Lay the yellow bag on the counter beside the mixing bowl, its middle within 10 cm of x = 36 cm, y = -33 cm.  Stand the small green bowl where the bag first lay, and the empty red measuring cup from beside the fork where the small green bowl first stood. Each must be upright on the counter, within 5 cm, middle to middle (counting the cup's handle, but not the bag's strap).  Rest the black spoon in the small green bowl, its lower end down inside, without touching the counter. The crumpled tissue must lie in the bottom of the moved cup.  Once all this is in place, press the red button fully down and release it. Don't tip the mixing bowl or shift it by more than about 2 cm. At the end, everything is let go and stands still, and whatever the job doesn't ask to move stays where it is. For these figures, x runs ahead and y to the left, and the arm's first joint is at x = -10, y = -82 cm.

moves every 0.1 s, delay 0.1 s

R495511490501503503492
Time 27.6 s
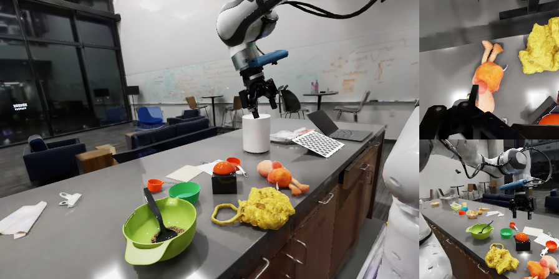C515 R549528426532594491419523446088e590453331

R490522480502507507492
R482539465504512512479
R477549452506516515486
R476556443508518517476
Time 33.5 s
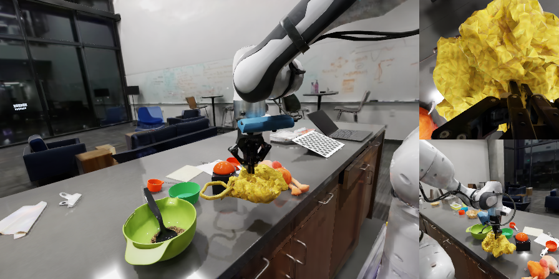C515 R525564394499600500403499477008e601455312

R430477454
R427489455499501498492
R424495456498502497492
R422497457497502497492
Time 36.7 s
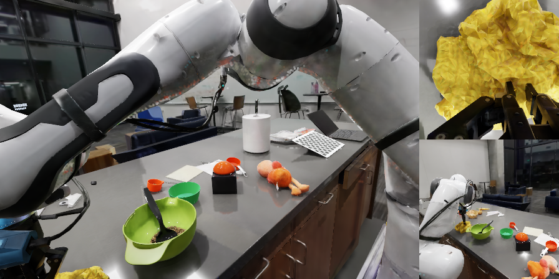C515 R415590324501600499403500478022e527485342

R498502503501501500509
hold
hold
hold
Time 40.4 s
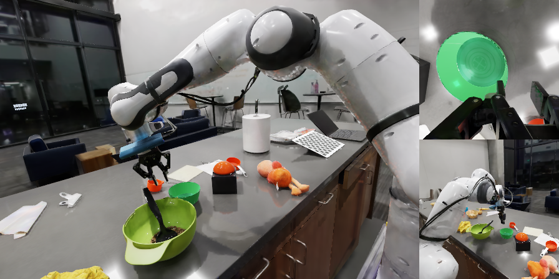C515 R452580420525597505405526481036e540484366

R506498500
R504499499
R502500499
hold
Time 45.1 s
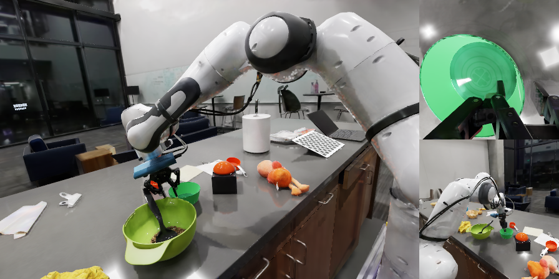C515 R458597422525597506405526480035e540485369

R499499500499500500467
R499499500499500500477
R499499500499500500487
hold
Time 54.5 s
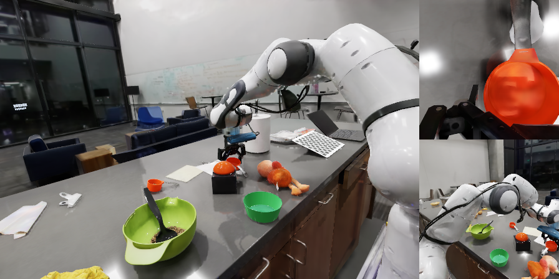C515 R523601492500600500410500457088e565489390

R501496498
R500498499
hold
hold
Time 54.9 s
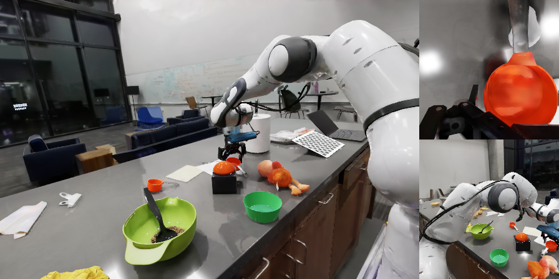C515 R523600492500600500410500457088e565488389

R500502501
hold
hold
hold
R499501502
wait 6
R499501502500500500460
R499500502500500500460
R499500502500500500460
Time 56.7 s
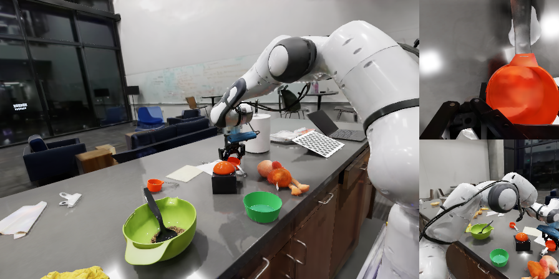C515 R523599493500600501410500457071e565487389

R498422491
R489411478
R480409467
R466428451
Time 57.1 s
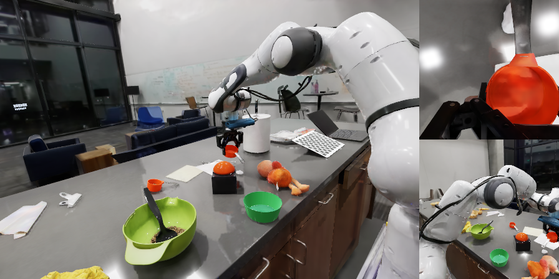C515 R520581493499600501410500456071e566483385

R456447439498502499490
R449472429498503498490
R448489423498503498490
R450500421498503497490
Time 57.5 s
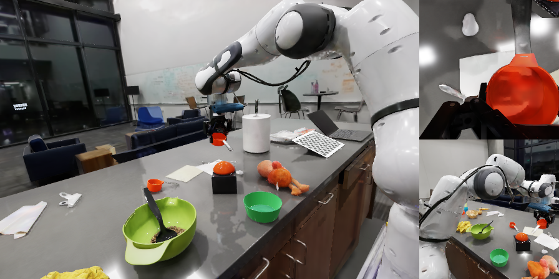C515 R504564480498600501411498455071e564475377

R452503423499503497490
R453503426501504498490
R453503429501504499490
R455511431501504499490
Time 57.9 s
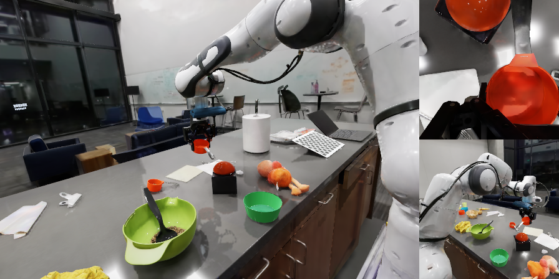C515 R484566459499600499411499455071e560472369

R457520434501503499490
R466534445502503499490
R474545455502503499490
R485557469502503499490
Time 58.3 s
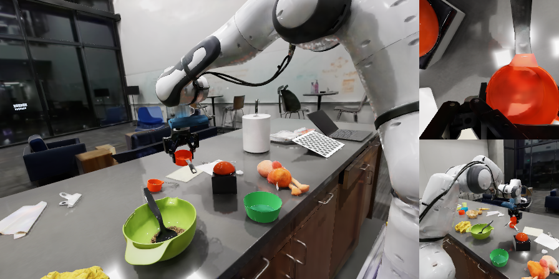C515 R468572441499600499411499455071e555471365

R492565479501504499490
R499563488501504499490
R502557494501503499490
R504543497501503500490
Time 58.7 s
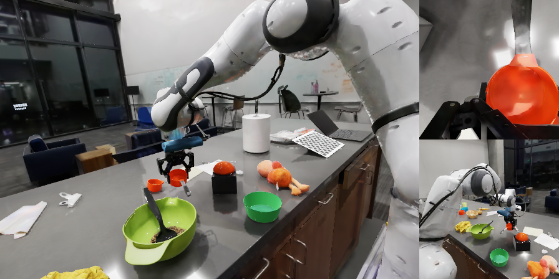C515 R464590434500600499411500455071e550475367

R504531498501503500490
R505516498501503500490
R506506498501503500490
R506500498501503499490
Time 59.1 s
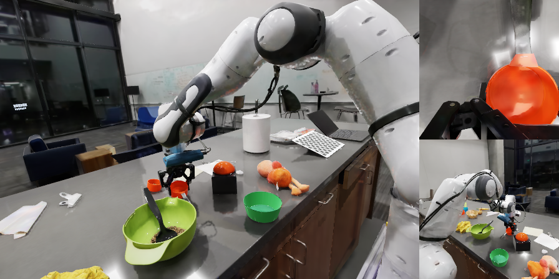C515 R463600434500600499411499455071e547480369

R507499498501503499490
R507499498501503499517
R507498498501503499517
R507498498501502499517
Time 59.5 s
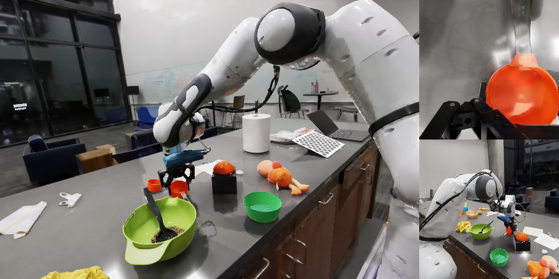C515 R463600434500600499410499456074e547480369

R506498497501502500511
R506498497
R506498497
R506497497
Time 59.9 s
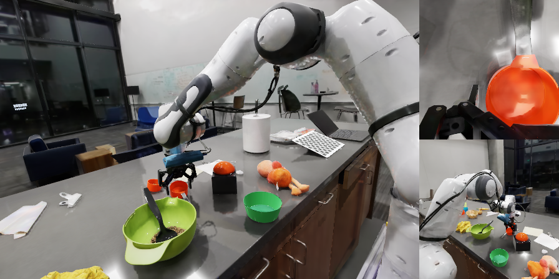C515 R464601434500600499410499457088e548479369

R504496498
R503496499
R501497499
hold
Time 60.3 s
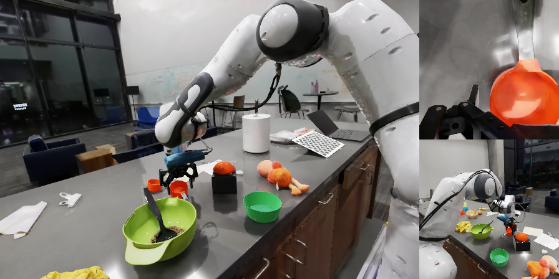C515 R465600433500600500409500458088e548478369

hold
R499502500
R499502501
R498502501
R498501501
R498501501
R498501501
R498501501
R498501501
R498501501
R498501501
R498501501
R498501501
R498501501
R499501502
R499501502
R499501502
hold
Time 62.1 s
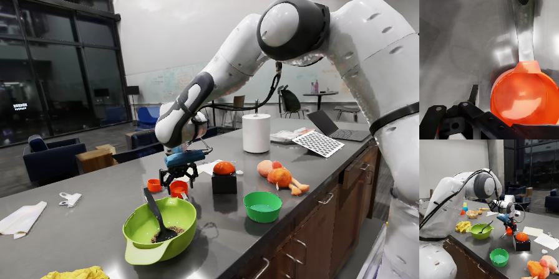C515 R465600433500600500409500458088e548478368

hold
hold
hold
hold
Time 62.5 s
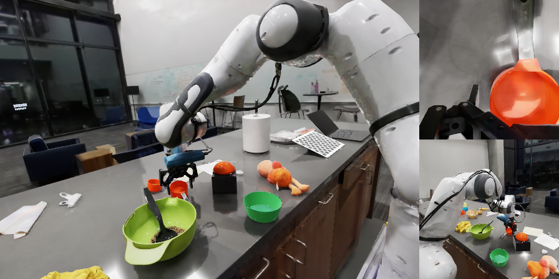C515 R465600434500600500409500458088e548478368

hold
R498485498
R496470497
R506459513
R519452527499502498500
R534460546499504498500
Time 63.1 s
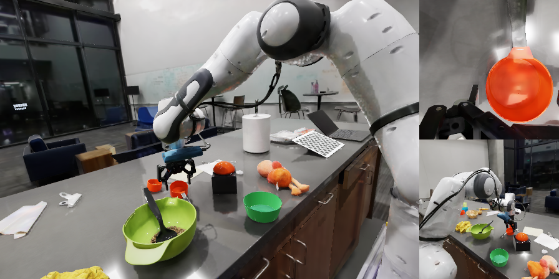C515 R463594436499600501409500458088e549478368

R543471560498504499500
R551484563497503499500
R554492562496503500500
R558497552496503501492
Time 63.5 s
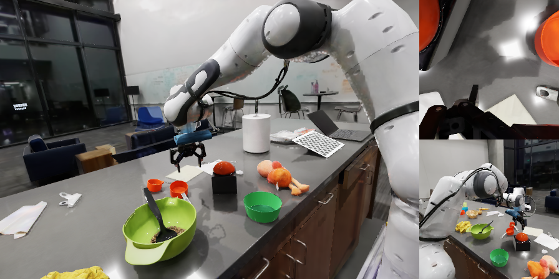C515 R476585455501600504407502464088e553477371

R561499544496504501492
R567498533495504501486
R570496525496504502493
R574495516496503502485
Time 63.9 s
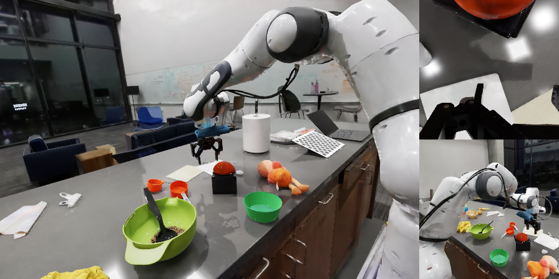C515 R496585472502600504405503470075e559477376

R578494509496503502492
R577493501496503503486
R575492496497503503493
R550492490498501504494
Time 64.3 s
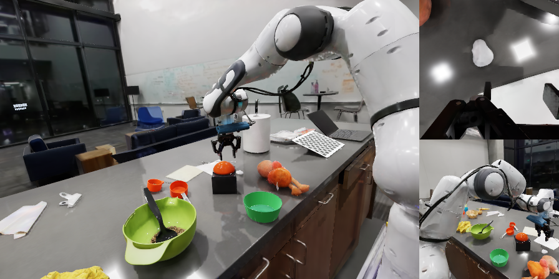C515 R519585480504600502403504475059e565476378

R526493486498500504500
R506495484498498504500
R497496484499498504500
R496497485499498504500
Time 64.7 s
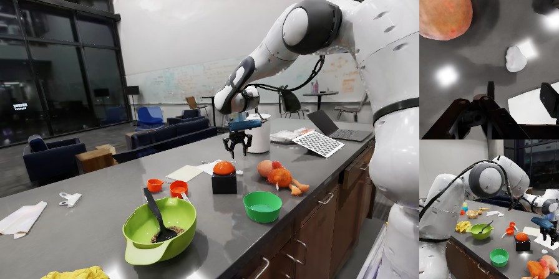C515 R530584481503600501403504477056e570473377

R497497486499498504500
R500497488499498503500
R501497491
R501499495
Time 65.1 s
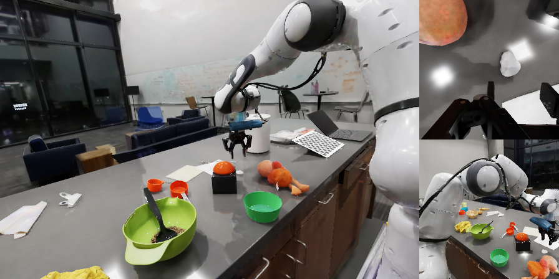C515 R529583478501600500403501476056e570471375

hold
hold
R500502502
R500501503
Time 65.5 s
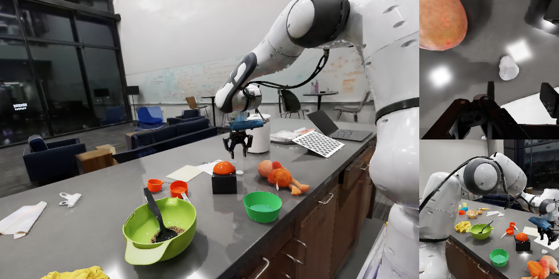C515 R529583476500600500403500475056e571470374

R499501503
R499501503
R499501503
R499501503
R499501503
R499501503
R499501503
R499501503
R499501503
R499501503
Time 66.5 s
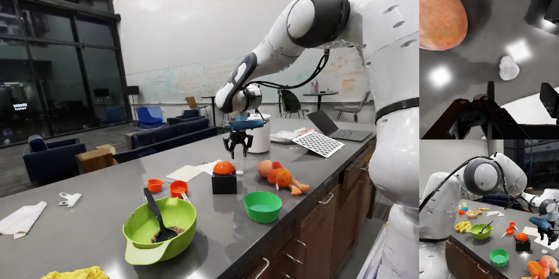C515 R529583477500600500403500475056e571470374

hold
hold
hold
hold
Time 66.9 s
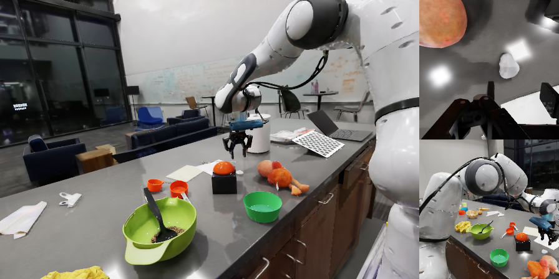C515 R529583477500600500403500475056e571471375

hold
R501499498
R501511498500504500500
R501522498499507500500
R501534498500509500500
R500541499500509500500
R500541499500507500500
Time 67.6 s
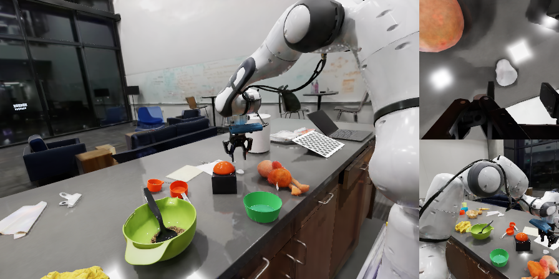C515 R529590478500600499402500479056e569473377

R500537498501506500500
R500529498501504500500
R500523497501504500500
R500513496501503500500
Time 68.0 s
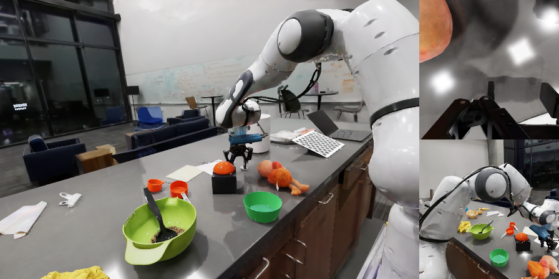C515 R529599478500600499402500481056e568477381

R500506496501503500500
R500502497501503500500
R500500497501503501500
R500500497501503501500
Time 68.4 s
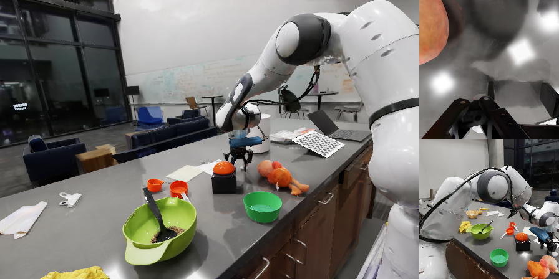C515 R529602478501600499402500481056e568478382

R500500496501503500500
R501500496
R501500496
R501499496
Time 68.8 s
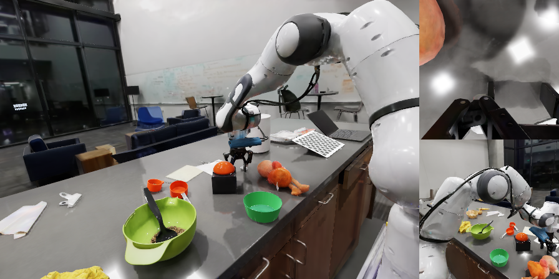C515 R528602478500600499401500484056e567478382

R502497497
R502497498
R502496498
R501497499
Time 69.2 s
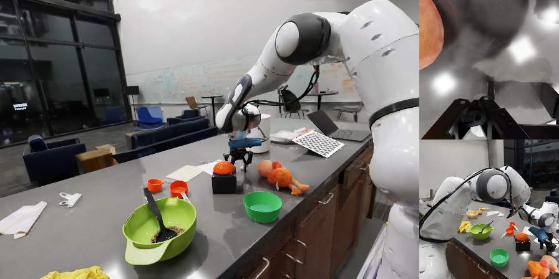C515 R529602477500600500401500484056e567478381

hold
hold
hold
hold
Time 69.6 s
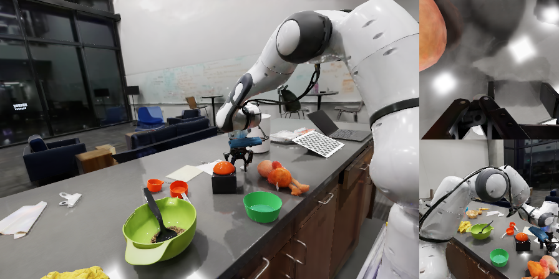C515 R529602477500600500401500484056e567477380

R500487502
R501472503
R507467515
R514467525
R519480536
R522494543
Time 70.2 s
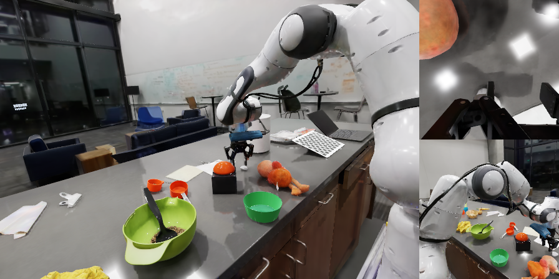C515 R531592481500600502401501486056e569476380

R517515535498498500500
R509532527497497500500
R502538517497497500500
R496537513498497501500
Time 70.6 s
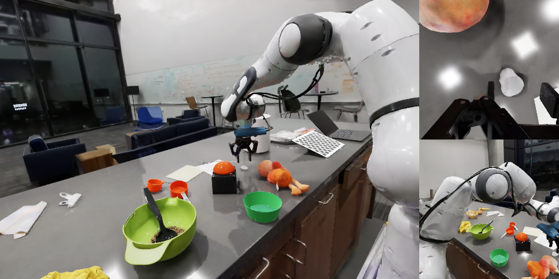C515 R537594487501600501401501487056e570478383

R495525512499497501500
R494514512500497502500
R495506512500497502500
R495503512500497502500
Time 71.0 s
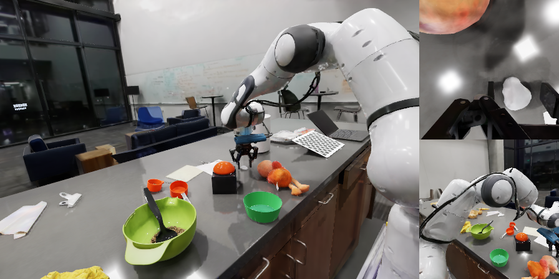C515 R537601488502600500401502486056e569482386

R495503511500497502500
R496504510500497501500
R497505508
R498505506
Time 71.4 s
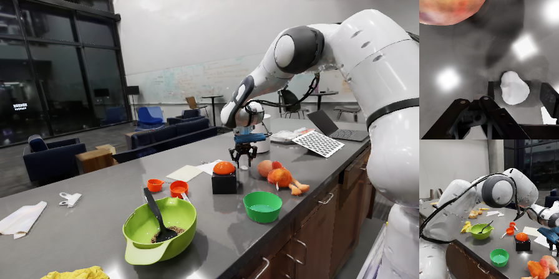C515 R536601489501600501401501485056e569482386

R499504503
hold
hold
R500497498
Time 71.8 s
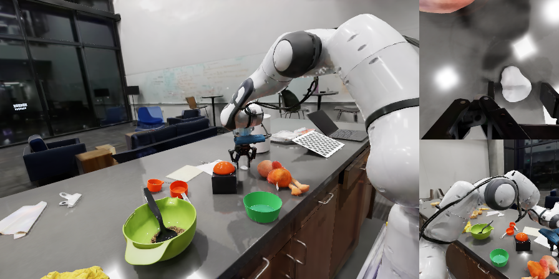C515 R536603491500600501401500484056e568484388

R500497497
R500498497
R501498497
R501499497
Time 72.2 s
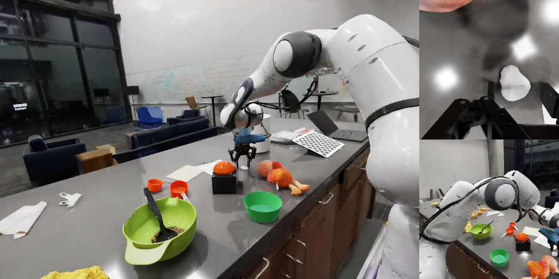C515 R535602491500600500401500483056e568485388

R501498498
R501498498
R501498498
R501498498
R501498498
R501498498
R501499498
R501500498
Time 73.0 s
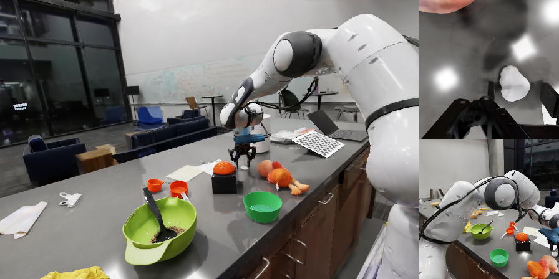C515 R536602491500600500401500483056e569484388

R501501498
R501501498
R501501498
hold
R500500499500501500460
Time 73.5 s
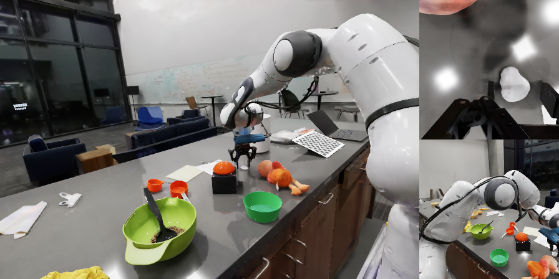C515 R536602491500600500401500483056e569484388

R500499500500501500460
R500499501500501500460
R500499501500501500460
R500500500500501500467
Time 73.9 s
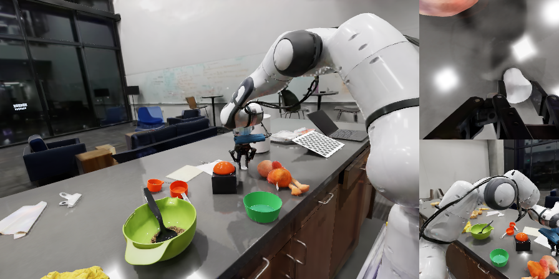C515 R536602490500600500401500483029e569484388

R500500500500501500476
R494486497500500500476
R488471495500499500476
R465464483500497500490
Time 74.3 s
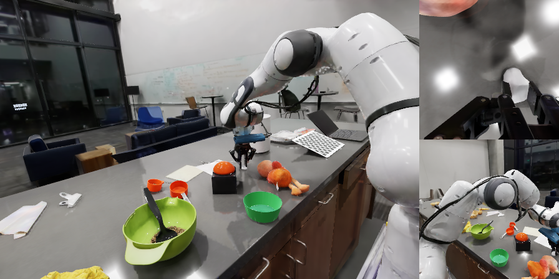C515 R535601490500600500401500484024e568483387

R443461473500494500490
R426468464500493500490
R419476459500492499490
R422483456500491499490
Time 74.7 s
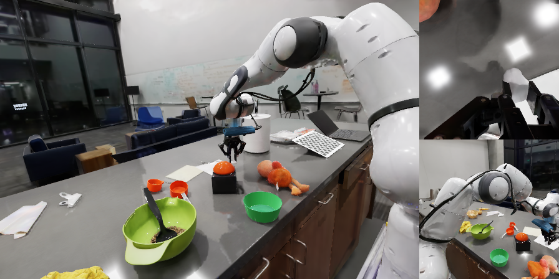C515 R519590483499600500402499479024e565479382

R427487455501491498490
R433487453501491498490
R436486450501491497490
R440485445501491497490
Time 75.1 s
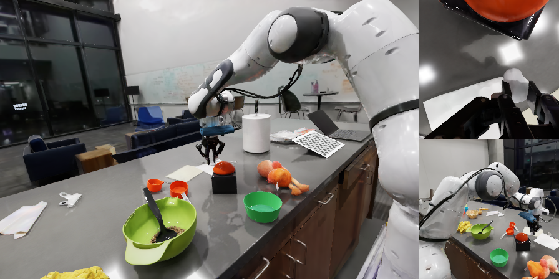C515 R494585468498600499404498470024e559477376

R443484442501492497490
R446486438502492498490
R448487436502492498490
R456497443502492498490
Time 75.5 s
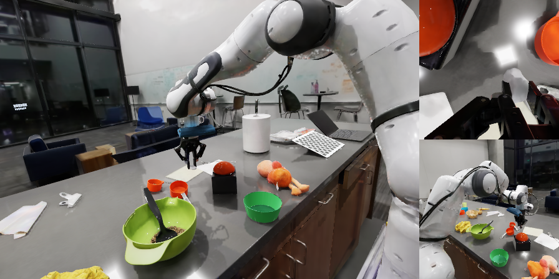C515 R474580450498600498407498463024e554475370

R462507451502493498490
R479510472502495498490
R491509490502497498490
R499505504503499499490
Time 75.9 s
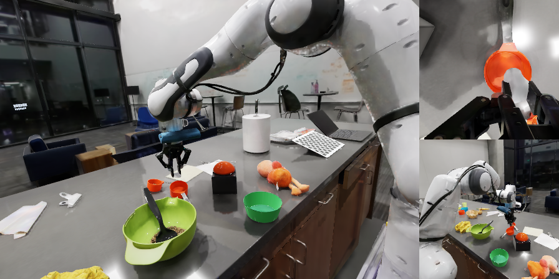C515 R462581432500600497410499456024e551473365

R501503509
R500503509
R499503508
R498503507
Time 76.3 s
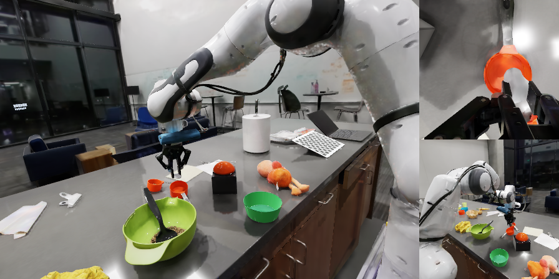C515 R463581433501600499410500456024e551473364

R497503505
R497503503
R497503501
R498502500
